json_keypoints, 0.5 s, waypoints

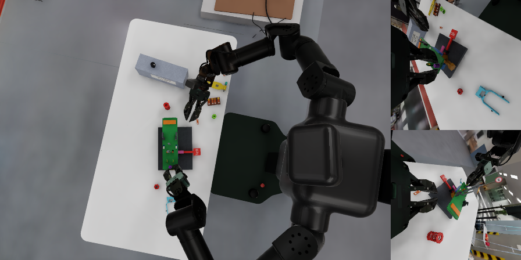R 428 -108 76, 19 86 -48, 88 -36 -30, 15. L 459 143 119, 38 -32 -87, 64 77 1, 21. Camera 368 57 1193, 2 -11 -99, -98 -22 1
{"right": {"points": [405.1, -210.8, 133.2, 412.2, -101.4, 81.4, 443.2, -114.0, 71.0]}, "left": {"points": [412.7, 180.6, 222.9, 471.8, 158.3, 118.9, 445.6, 127.1, 118.6]}}

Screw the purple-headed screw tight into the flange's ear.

{"right": {"points": [405.0, -210.7, 133.1, 412.1, -101.4, 81.1, 443.2, -114.0, 70.7]}, "left": {"points": [413.1, 178.5, 224.0, 472.2, 156.2, 119.9, 445.6, 124.6, 119.8]}}
